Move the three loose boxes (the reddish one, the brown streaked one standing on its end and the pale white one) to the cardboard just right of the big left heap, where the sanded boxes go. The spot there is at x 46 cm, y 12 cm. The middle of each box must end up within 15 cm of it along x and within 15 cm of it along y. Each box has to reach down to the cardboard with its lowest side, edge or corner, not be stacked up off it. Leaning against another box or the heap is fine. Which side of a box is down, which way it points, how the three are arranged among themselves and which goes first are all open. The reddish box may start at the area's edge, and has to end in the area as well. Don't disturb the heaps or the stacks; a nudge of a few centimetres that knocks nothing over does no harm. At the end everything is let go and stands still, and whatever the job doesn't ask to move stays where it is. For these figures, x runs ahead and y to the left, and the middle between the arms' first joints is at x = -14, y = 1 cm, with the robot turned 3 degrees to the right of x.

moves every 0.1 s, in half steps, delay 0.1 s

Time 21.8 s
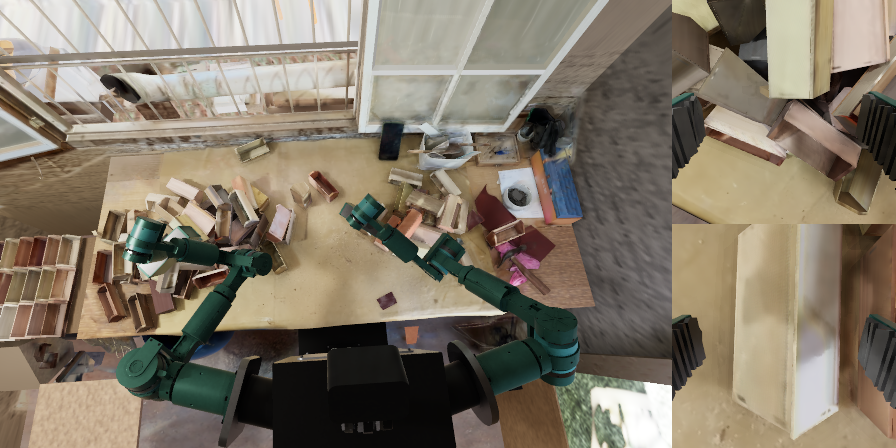C571 R528798356523591535583501444080e570749299 L384761320497595531571480568080e430740305

R505510504500502500500
R508520508500504500500
R509524508
R508524508501502498500
R508526508
R507526509e514498513
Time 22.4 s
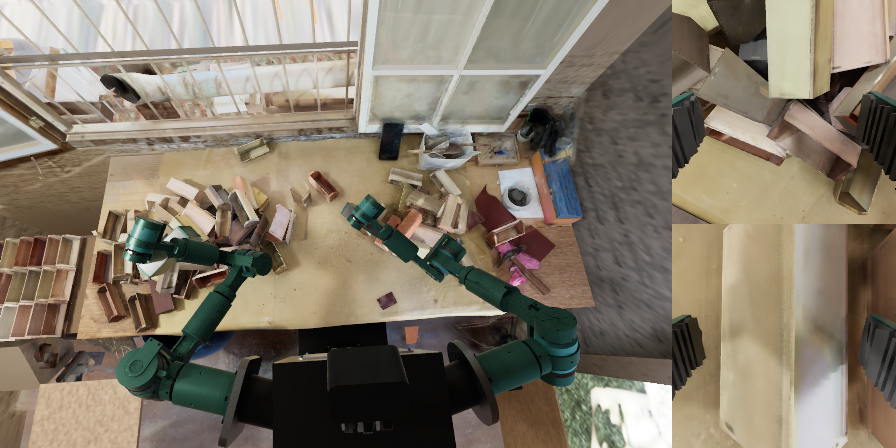C571 R530803357524590535582500442080e571750299 L384761320497595531571480568080e430740305

R507524509e517496516
R507520509
R504510506
hold
hold
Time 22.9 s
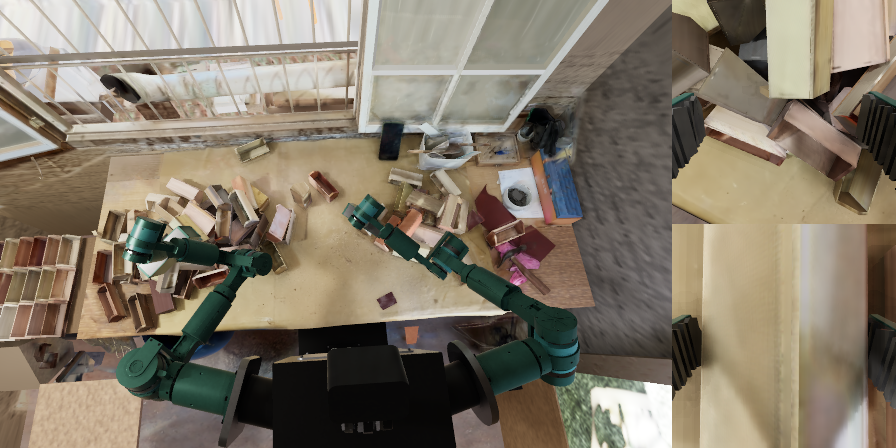C571 R532808359525590535581500442080e573750301 L384761320497595531571480568080e430740305

hold
R500500500500500500460
R500500500499500502460
R500500500500500500460
R500500500500500500460
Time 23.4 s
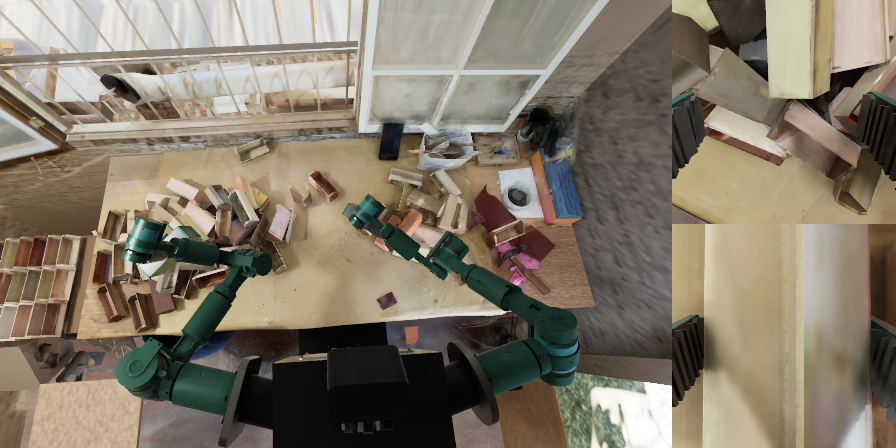C571 R532808359525591535581500442073e573750301 L384761320497595531571480568080e430740305

R500500500500500500460
R486486492
R468470484
R456470486499488502490
R455476489500476500490
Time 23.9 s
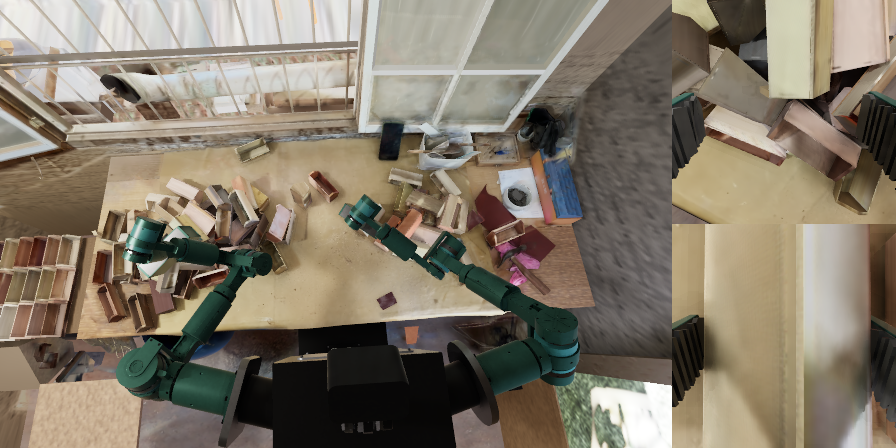C571 R526804357523591535583500445073e571748301 L384761320497595531571480568080e430740305

R455482494500462500490
R452486495500452500490e519498517
R451492499500448500490e522496520
R447494501500448500490
R445496501501448503490
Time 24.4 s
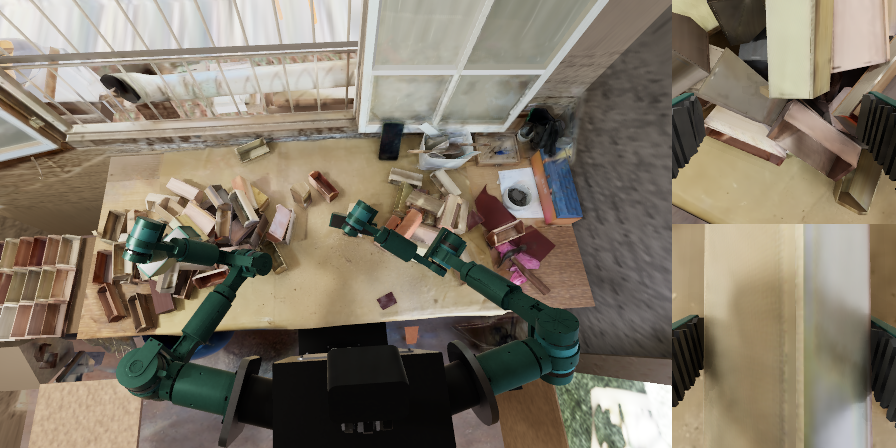C571 R513801355507591541599499484073e573747303 L384761320497595531571480568080e430740305

R445496501501448503490
R451498503500450500490
R453498504500452500490
R453500504500456500490
R451502503500458500490
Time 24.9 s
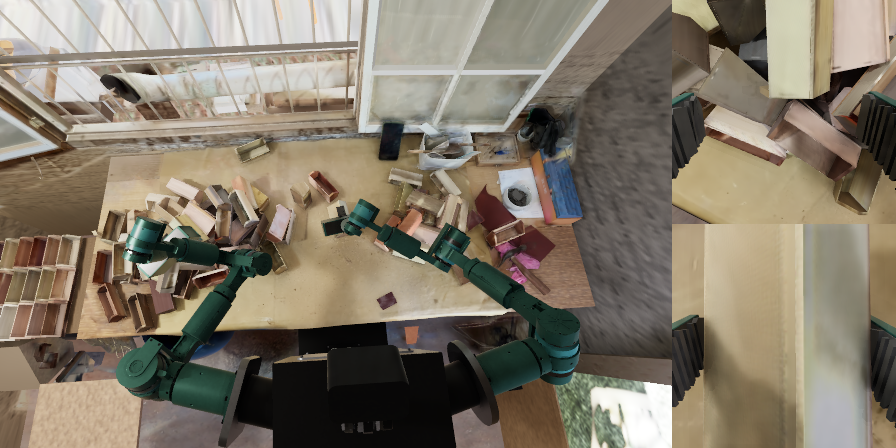C571 R500801356487591540595500531073e575745306 L384761320497595531571480568080e430740305

R457502504500460500490
R464502504499462502490
R471504503499466502490
R477506503500470500490
R481506505500472500490
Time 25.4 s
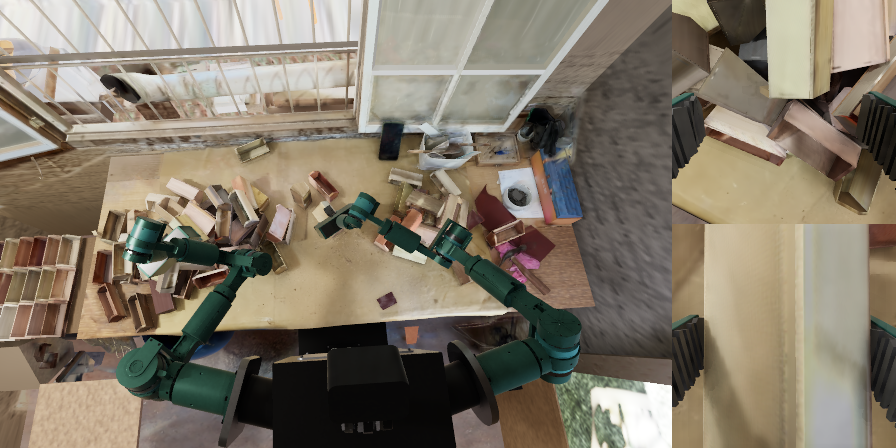C571 R491802356475591534580500559073e575743308 L384761320497595531571480568080e430740305

R482504506499474502490
R489506506499480502490
R490508504500484500490
R492516509500490500490
R492522514e492488503
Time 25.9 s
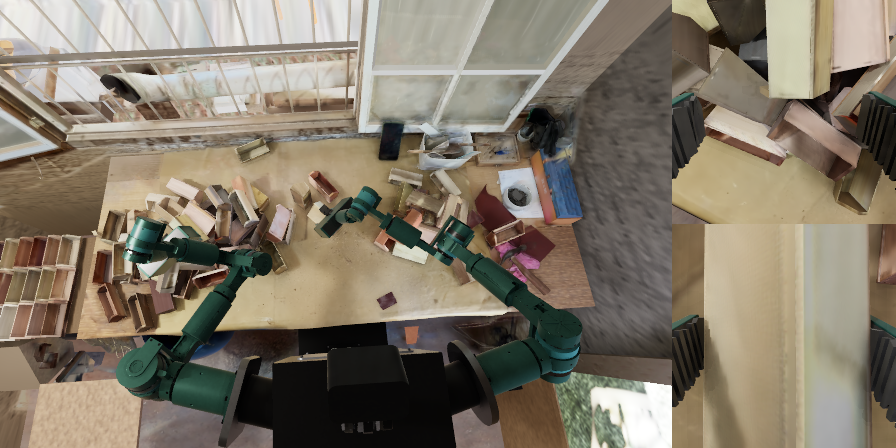C571 R488805358468591528567500574073e576741310 L384761320497595531571480568080e430740305

R495520511
R499514508
R500508504
hold
hold
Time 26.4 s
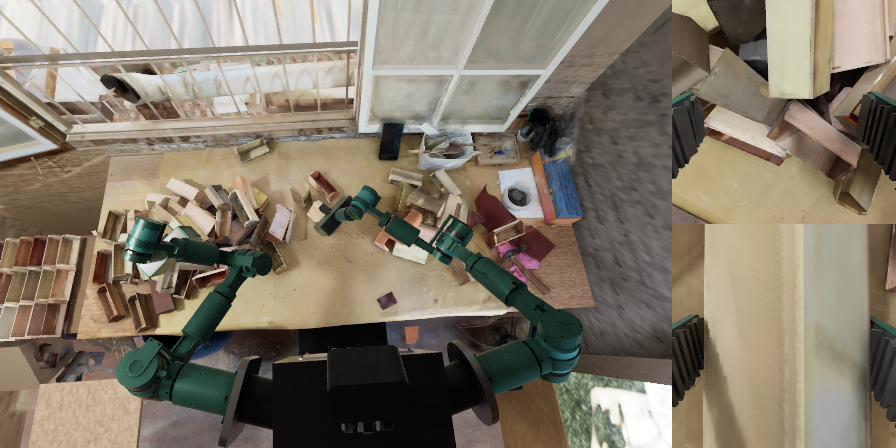C571 R487808360468591528567500575073e575739310 L384761320497595531571480568080e430740305

hold
R500500500500500500514
R500500500500500500508
R500500500500500500506
hold
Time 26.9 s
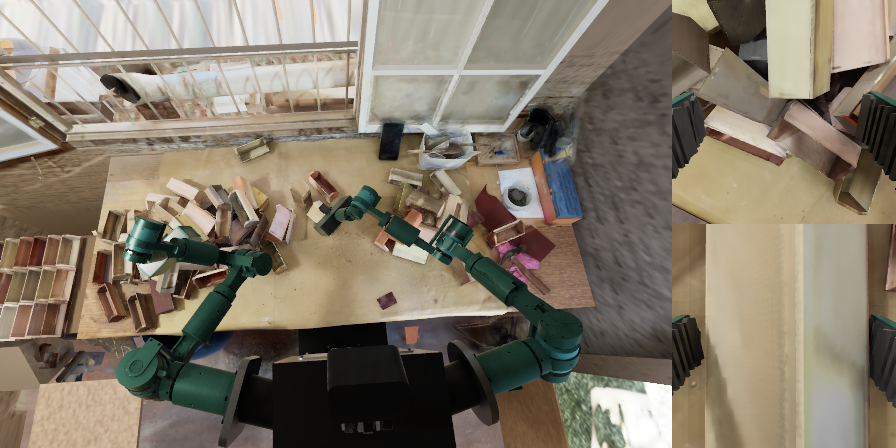C571 R487808360468591528567500575081e575739310 L384761320497595531571480568080e430740305

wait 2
R504478495
R510458491
R514434487
R520422484
R516416487
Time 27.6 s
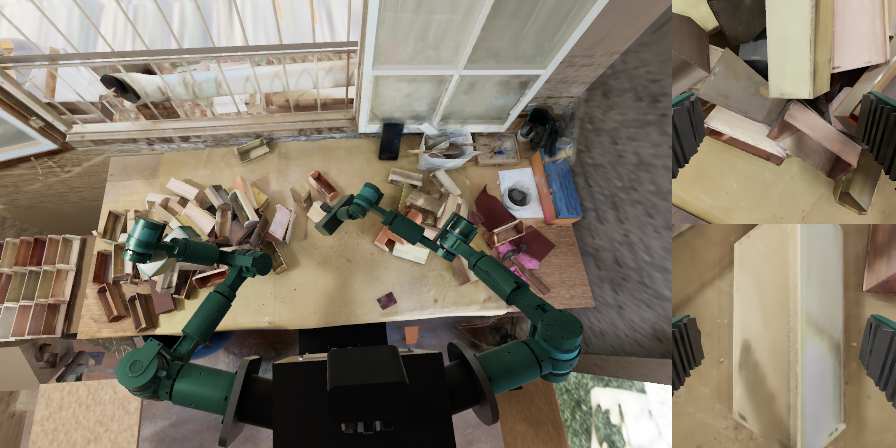C571 R489795357468591528567501575081e578738313 L384761320497595531571480568080e430740305

R516416487
R513426490
R511438494
R509452495
R506460496
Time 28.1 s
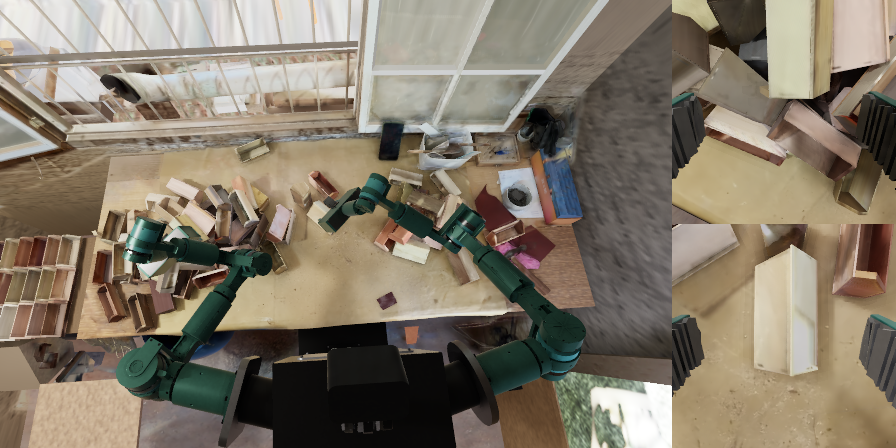C571 R493777355468591528566501575081e580733317 L384761320497595531571480568080e430740305

R503480499
R500494500
hold
hold
hold
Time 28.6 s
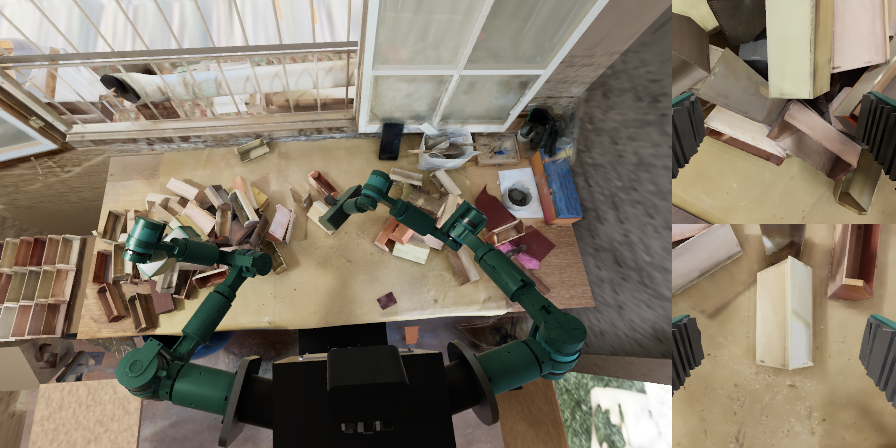C571 R493774355468590528566500575081e580731318 L384761320497595531571480568080e430740305

hold
hold
hold
hold
hold
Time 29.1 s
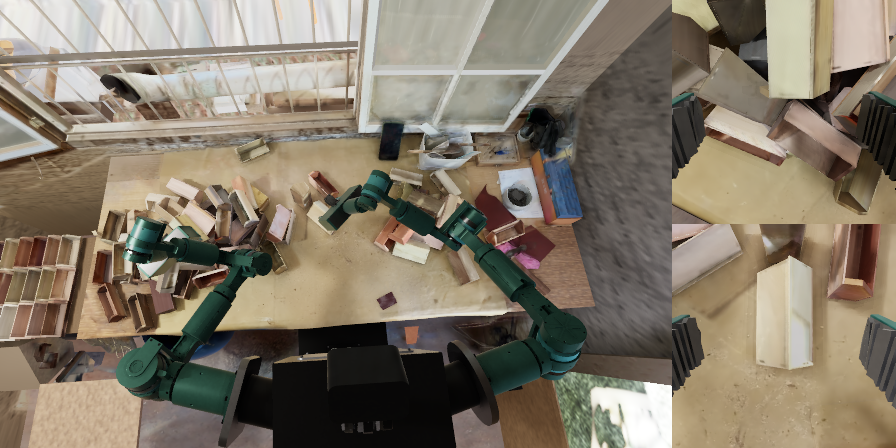C571 R493774355468590528566500575081e580731318 L384761320497595531571480568080e430740305

hold
hold
hold
hold
hold
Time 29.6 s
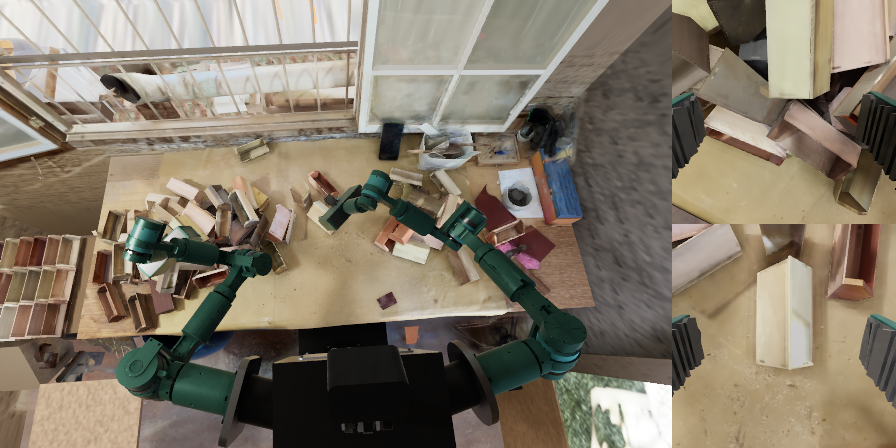C571 R493774355468590528566500575081e580731318 L384761320497595531571480568080e430740305

done
